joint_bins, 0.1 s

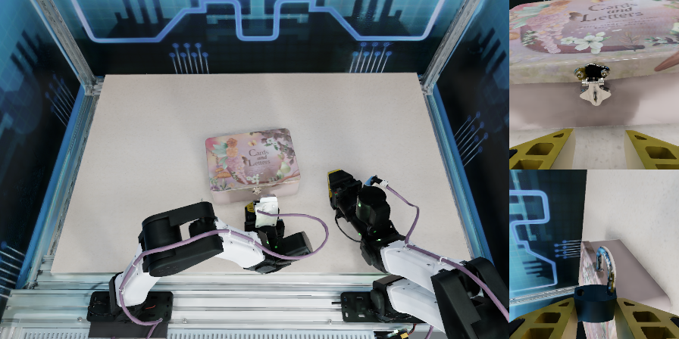R joints 20 64 8 38 -1 88, 299 -191 124, 89 34 -31, -28 -14 -95, 23. L joints -73 121 58 -4 -70 -62, 256 -7 46, 94 15 -31, 14 -99 -7, 33. Camera -165 -5 967, 50 1 -86, 1 -100 -1

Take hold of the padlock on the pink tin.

128 128 128 128 128 128 0 128 127 128 128 128 128 93
